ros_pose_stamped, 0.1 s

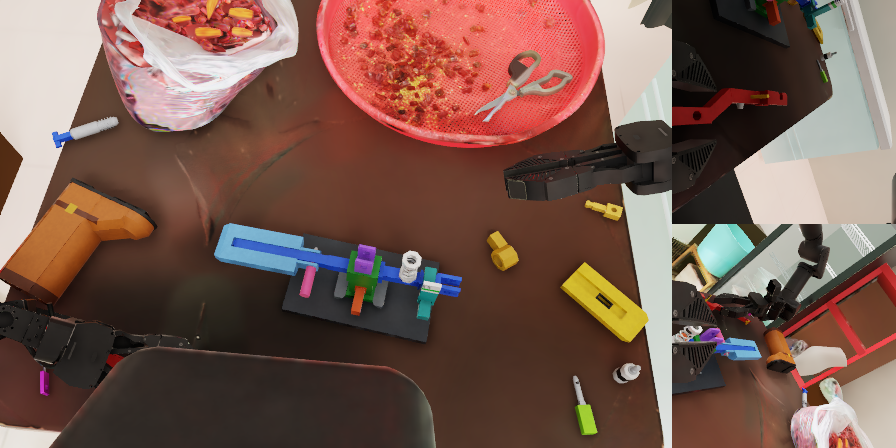R 442 -232 237, -15 95 -28, 85 -2 -52, 16. L 207 164 30, -12 -90 -42, -95 23 -23, 47. Camera 73 -45 819, 45 4 -89, 9 -100 0
right_pose: {position: {x: 0.4417, y: -0.2324, z: 0.2370}, orientation: {x: -0.673, y: -0.435, z: -0.243, w: 0.547}}
right_gripper: {position: 0.0155}
left_pose: {position: {x: 0.2072, y: 0.1636, z: 0.0302}, orientation: {x: 0.473, y: -0.698, z: 0.402, w: 0.356}}
left_gripper: {position: 0.0471}

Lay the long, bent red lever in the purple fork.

right_pose: {position: {x: 0.4418, y: -0.2324, z: 0.2370}, orientation: {x: -0.673, y: -0.435, z: -0.243, w: 0.547}}
right_gripper: {position: 0.0160}
left_pose: {position: {x: 0.2074, y: 0.1645, z: 0.0300}, orientation: {x: 0.475, y: -0.697, z: 0.404, w: 0.354}}
left_gripper: {position: 0.0040}
